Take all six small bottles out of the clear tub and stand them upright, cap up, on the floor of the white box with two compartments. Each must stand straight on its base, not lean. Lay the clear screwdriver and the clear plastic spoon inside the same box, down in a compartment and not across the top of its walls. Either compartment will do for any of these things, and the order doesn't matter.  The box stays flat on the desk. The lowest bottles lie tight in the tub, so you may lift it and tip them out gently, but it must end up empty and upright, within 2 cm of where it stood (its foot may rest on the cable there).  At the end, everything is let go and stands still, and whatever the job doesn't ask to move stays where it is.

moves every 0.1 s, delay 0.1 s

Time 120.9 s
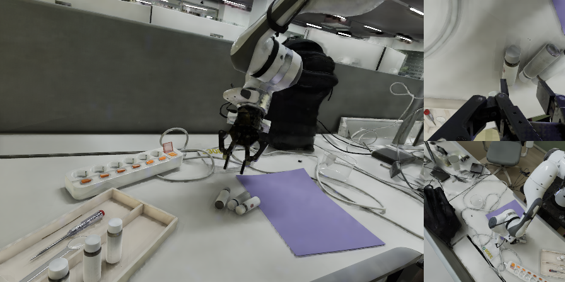C521 R529574394484584448595499469041e575445340

R495504503499498502500
R496502502
R496503501
R496503499
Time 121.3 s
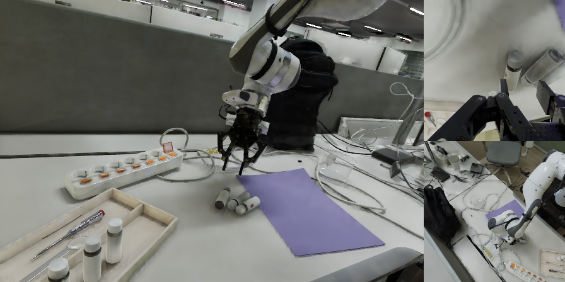C521 R529575395484584448595500470041e575447341

R496504498
R497503498e504506504
R498502499e504505503
hold
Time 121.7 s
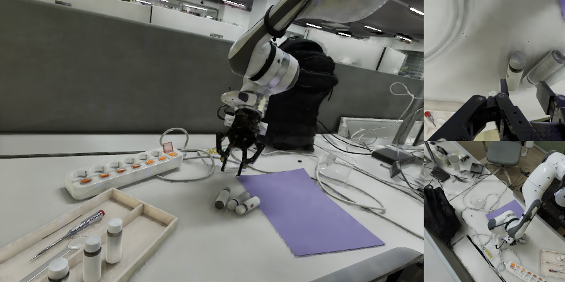C521 R528576395484584448596500471041e575448341

hold
hold
hold
hold
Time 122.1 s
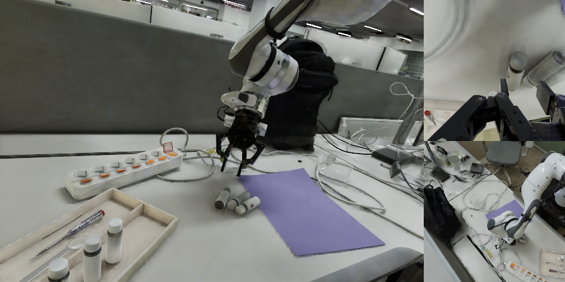C521 R528576395483583447596501471041e576449342

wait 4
R500504498
R499509497
R498518494
R497524493
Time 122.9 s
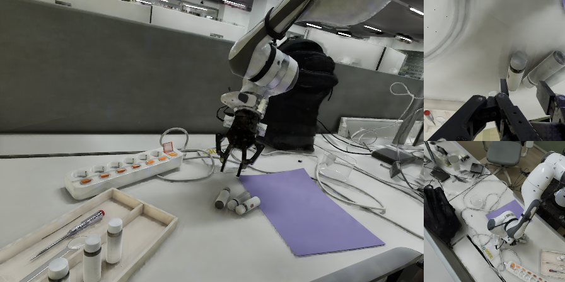C521 R528577394484583446596501471041e576449342

R496527494501502500500e507512507
R495527496e508512507
R496519498502502500500
R497515498502502500500
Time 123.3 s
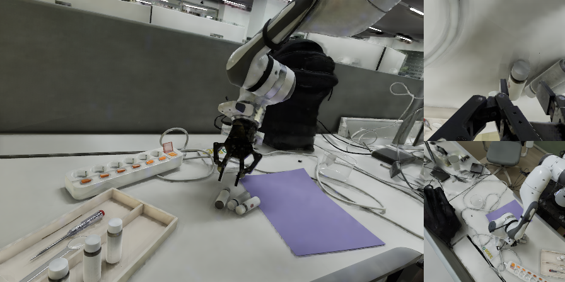C521 R527583392484582445596500472040e577453344

R497512498503502500500
R496512498503502500500
R495510495503502500500
R496508493e507498499
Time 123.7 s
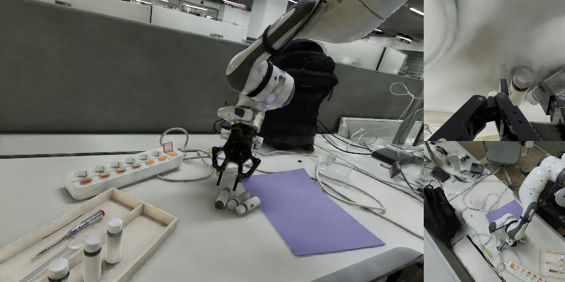C521 R526586392483582445596501471041e578454345

R496506492e509497499
R497504493
R498504494
R499504496
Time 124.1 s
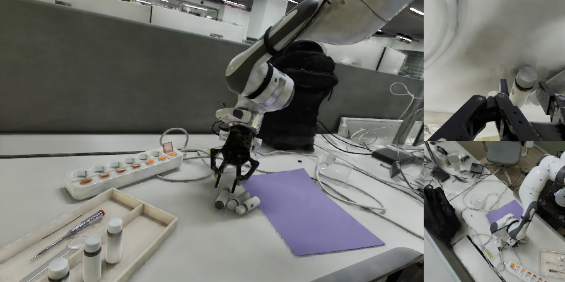C521 R526586390483582445596501471041e580454345

R499504497
R499504498
R499504498
R500502497
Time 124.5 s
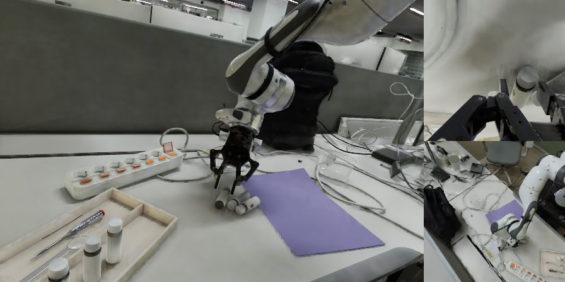C521 R525587389482582446596501471041e580454345

R501500498
R502498499
R502497500
R502496500
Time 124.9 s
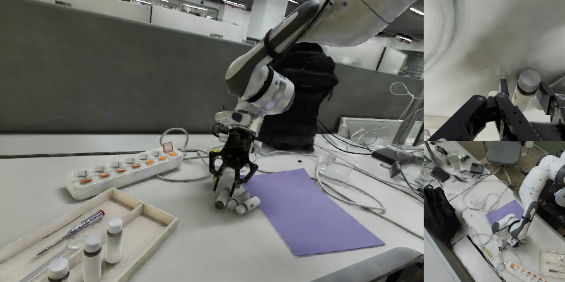C521 R525588389482583447595502470041e580454345

R501497500
hold
hold
hold
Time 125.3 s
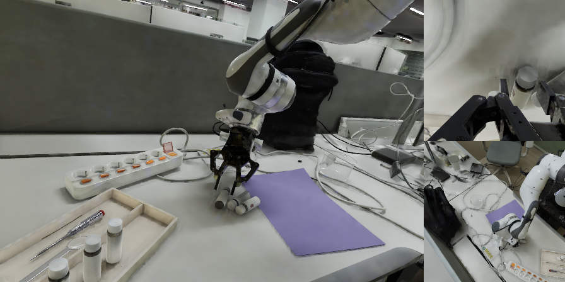C521 R525587389482583448595501470041e580453344

hold
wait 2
R500501500499500500460
R500501500499500500460
R500501500499500500464
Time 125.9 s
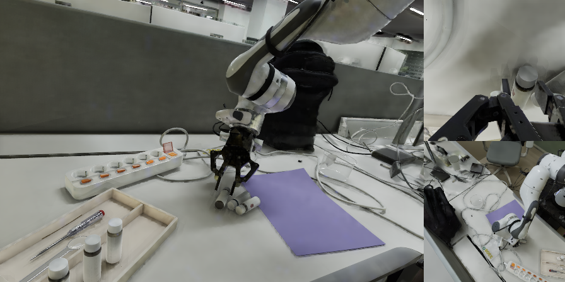C521 R525587389482583448595501470032e580453344

R500501500499500500473
R500501500499500500479
R500501500499500500480
R500501500499500500480
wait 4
R499498501
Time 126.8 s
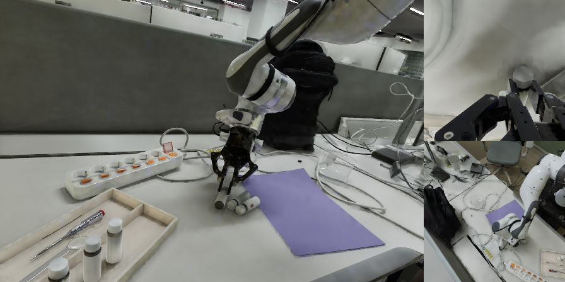C521 R525587389482583447595501470021e580453344

R499495501
R499479502
R499464502
R498445501501501499490
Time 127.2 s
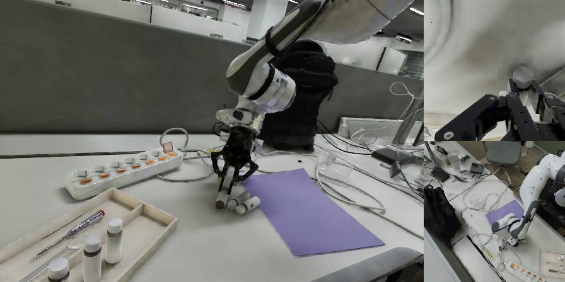C521 R526586389483583446595500470021e580452344

R496429499501503498490
R491431492501508493490
R489440485501513488490
R484461474500520480490
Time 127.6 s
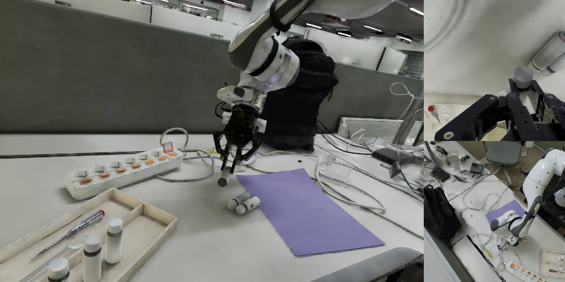C521 R524570391485584447594496466021e579445340

R480477467500525474490e479469474
R476489463500530469490
R476494463500533465490
R478497466502534462490
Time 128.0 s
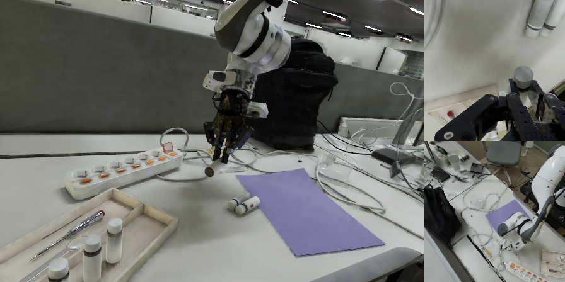C521 R517563383493585448578472444021e574438334

R480496469502535461490
R481495470502535460490
R482493471502535460490
R480493474502535460490
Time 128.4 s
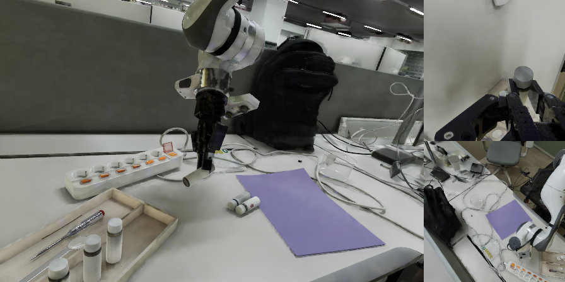C521 R508564372508584446536447423021e563437331

R478493476502535460490
R475495478501535461490
R473499478501535461490
R470501477500536462490
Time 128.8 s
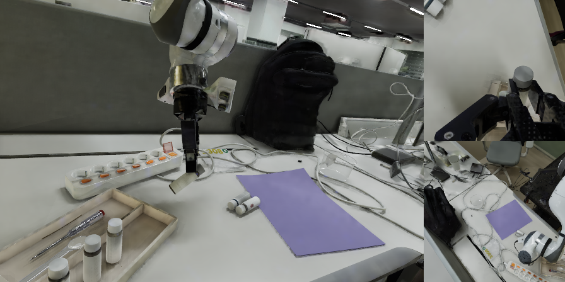C521 R502562363522578442484444419021e553440329

R468502476499537462490
R466502476499538463490
R466502477499538463490
R467501478500536464490
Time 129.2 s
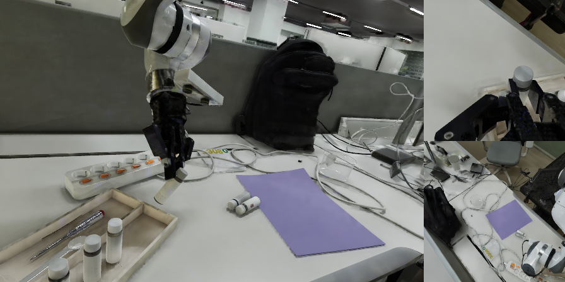C521 R494562353528568432436461434021e545447329

R468501479500535465490
R472502482500529471490
R476503486499524476490
R482505491499517483490
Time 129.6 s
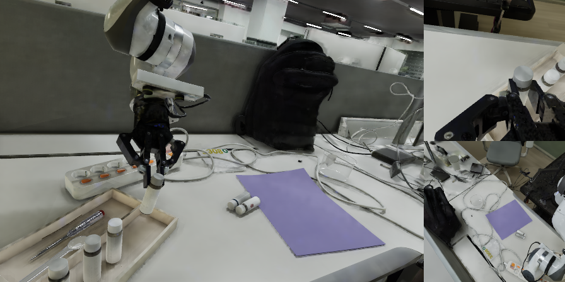C521 R487563346526559423409488460021e539454330

R487507495499512489490
R491507499500508494490
R493507500500505497490
R494504501500503499490
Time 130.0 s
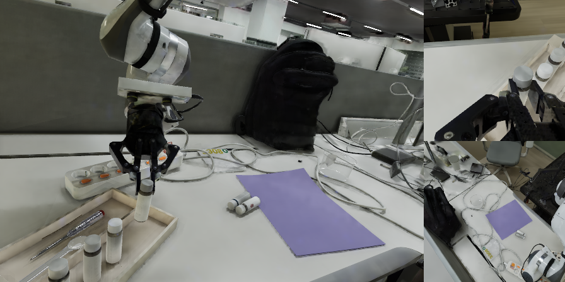C521 R484565344524556420405499470021e537458330

R494502501
R494501501
R494500500
R494500500
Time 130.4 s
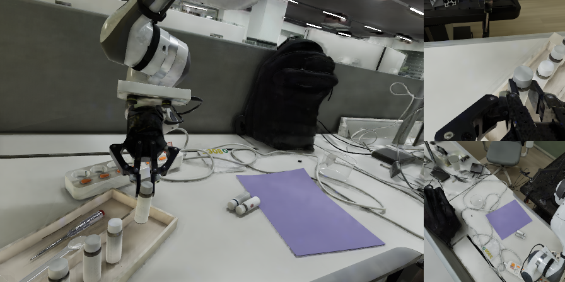C521 R484566344524555420404499471021e537459330

R495500500
R497500500
hold
hold
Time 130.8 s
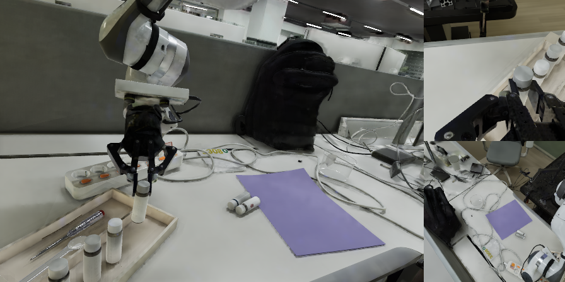C521 R483566344523555420404499472021e536459330

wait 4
R500501500
hold
R499504499500501499490
R499508498
R498513497500502498490
R497518496500502497490
R496522496501503496490
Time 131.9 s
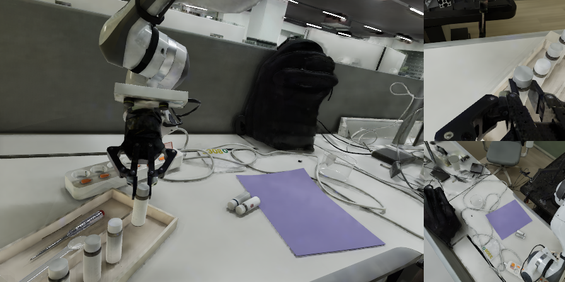C521 R483568343523554419404501473021e536460331

R495524496501503496490
R495522497502502497490
R495519499502502498490
R495513500
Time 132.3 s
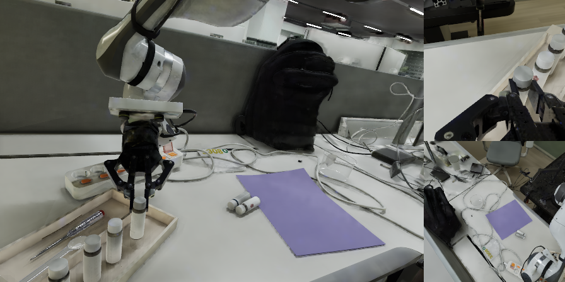C521 R483573341524553418403505475021e534464331

R496508502
R496505503
R497504503
R497503502
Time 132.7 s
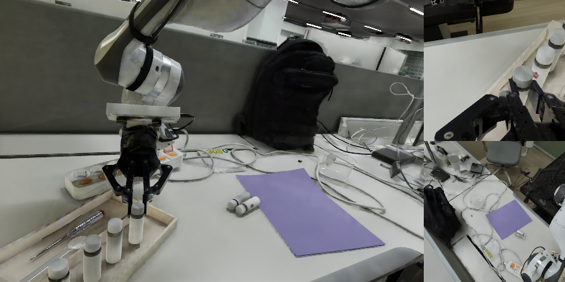C521 R482575341524553418403506476021e534466331

R498503501
R499502500501500500520
R500502500500500500520
R500501499500500500520
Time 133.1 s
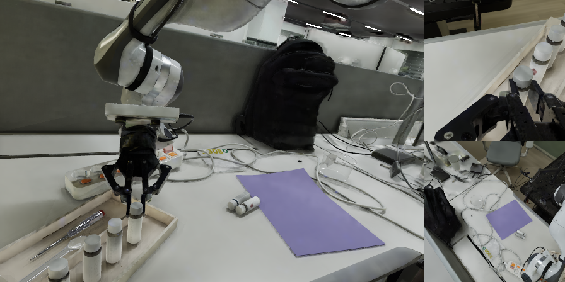C521 R482576342523554419403506477025e534466331

R500501500500500500511
hold
hold
hold
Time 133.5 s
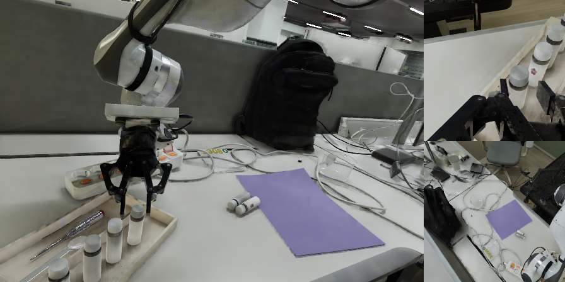C521 R482576342523554419403506477041e534466331

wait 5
R500498502
R499496504
R497488513
R495480521
R496474524
R497472525498498500500
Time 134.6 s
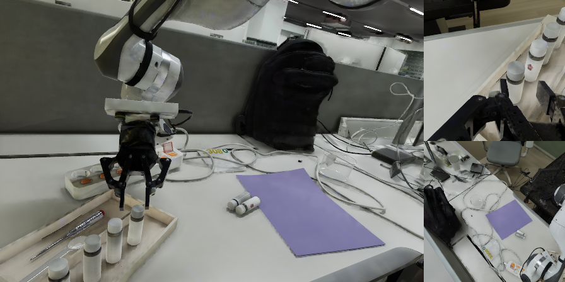C521 R480574345522556420403506477040e534466331

R504473519499493502506
R511475514499489504506
R523475512500479508505
R533473511501470512500
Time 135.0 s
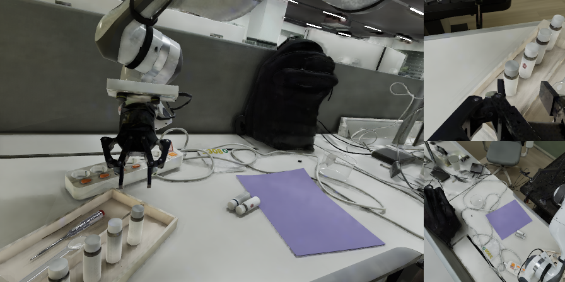C521 R479567351524557421404502473047e534466331

R540474511503462516500
R545476509503456519500
R549481507504453521500
R552487506505451522500
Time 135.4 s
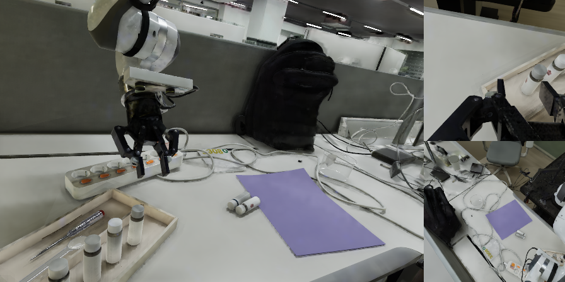C521 R487563357539565435420489441047e534459329

R555489505505450523500
R558490503504449523500
R560489501504449523500
R561489500504449523500
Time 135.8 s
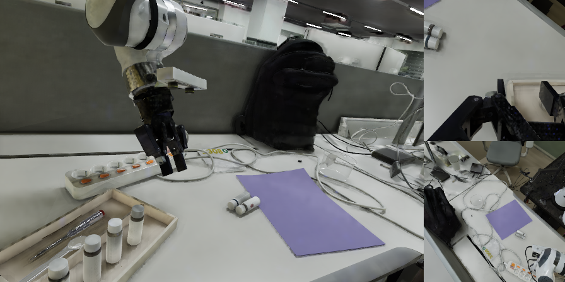C521 R497563362547579460460479411047e540443322

R561489500505449523500
R560488499505449522500
R559489498506449522500
R557490497506449522500
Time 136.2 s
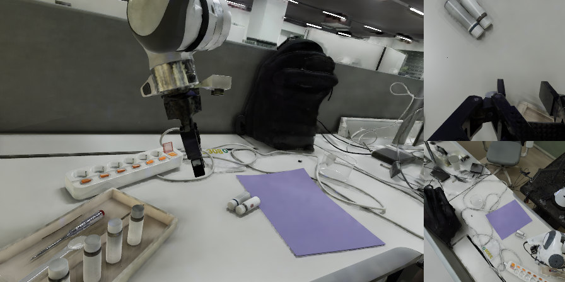C521 R507563367541590483504479402047e550428314

R553497495506452520500
R549503494506455518500
R540516492505462514500
R531526491504469511500
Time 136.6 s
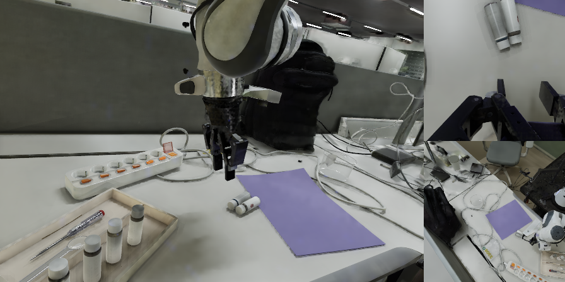C521 R522564370520598504553493416047e563418306

R520531491502478507500
R512532492501484504500
R505525493500489502500
R501518495500492501500
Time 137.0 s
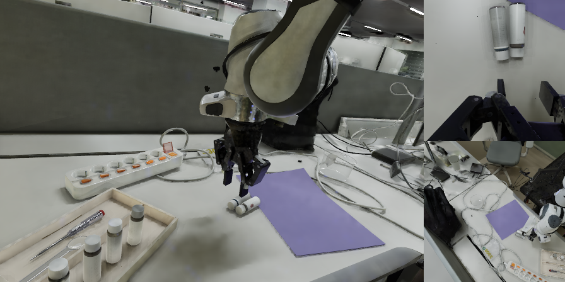C521 R528573369511599510568500426047e566418308

R500510496501494500500
R499504497501494500500
R498501498501495500500
R497500498501496500500
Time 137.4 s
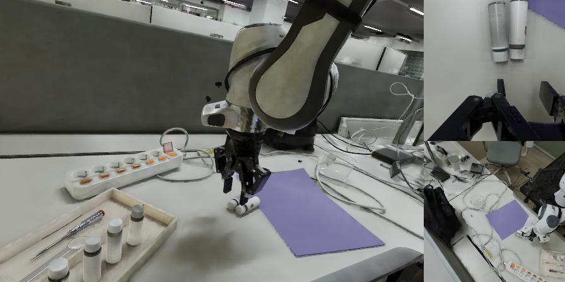C521 R529576369510599509569500428047e565420311

R498500498501496500500
R498500497501496500500
R498500497501497500500
R499500497
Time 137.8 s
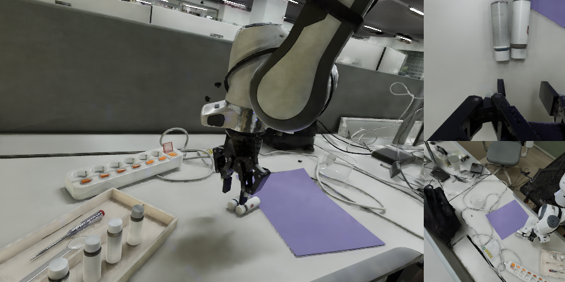C521 R528576369510599510571500430047e565420311

R500500497
R501500497
R502500497
R502500498
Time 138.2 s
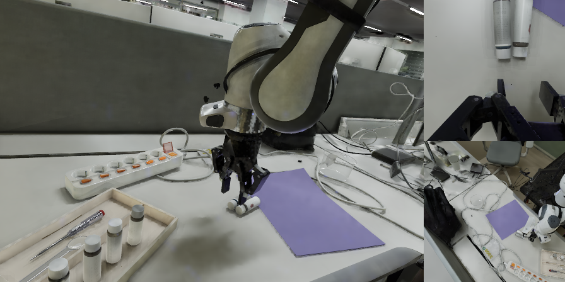C521 R528576369510599511572500431047e565420311

hold
hold
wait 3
R500504500
R500509501
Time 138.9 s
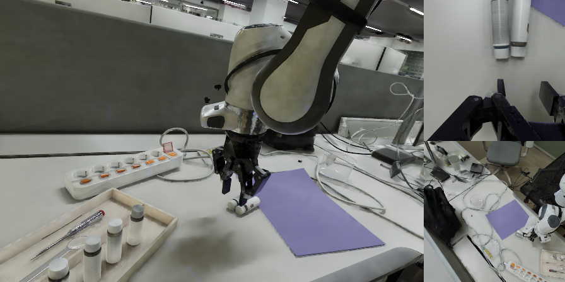C521 R528576368510599511572500430047e564420311

R501524501
R501538501499502500500
R500536501
R497531504
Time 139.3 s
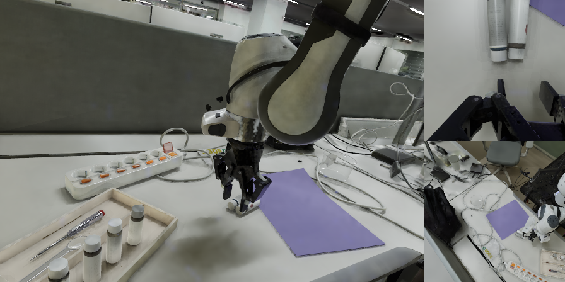C521 R530581367510599511571501430047e563422314

R495524508
R495515509
R495510508
R497506509
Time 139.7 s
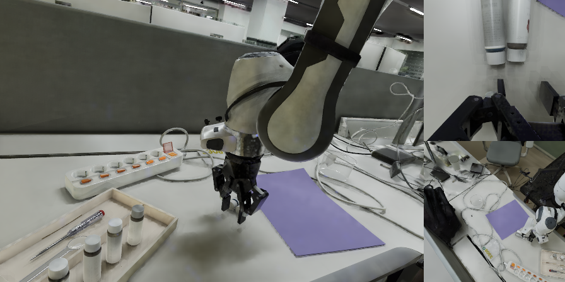C521 R530587367510599510571500429047e560426318

R499505510
R504504514
R509504518
R512505520
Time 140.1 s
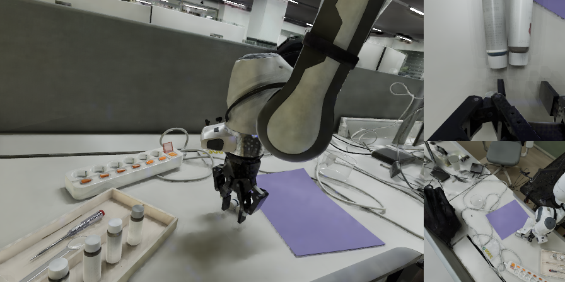C521 R530587368510599510570500429047e560427319

R513505520
R512506519
R509506515
R507505514
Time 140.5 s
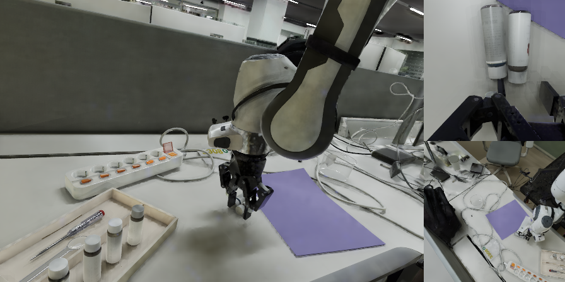C521 R534587372510599511569501428047e562427320

R506505513
R505505513
R503505511501498498500
R502505509502498497500
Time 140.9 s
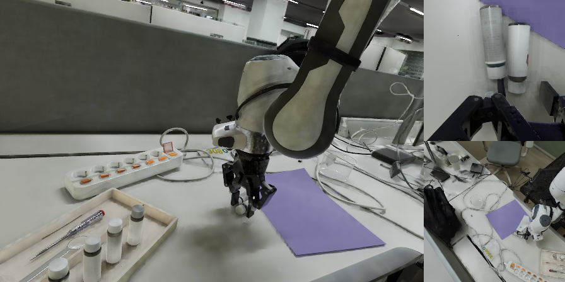C521 R536587374510599511570501428047e562427320

R500505508506498493500
R498504506509499490500
R495504506511500488500
R494504506511500488500
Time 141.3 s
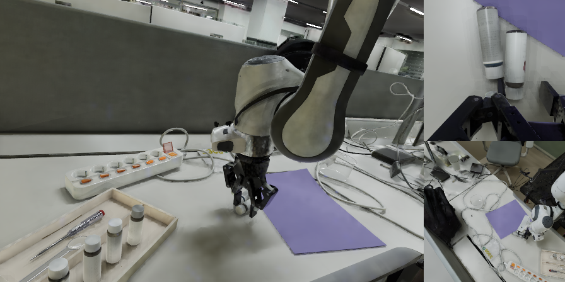C521 R537587374516597517571500429047e558427318

R497503507511500488500
R501503509510501487500
R503502511511501487500
R503502512511501486500
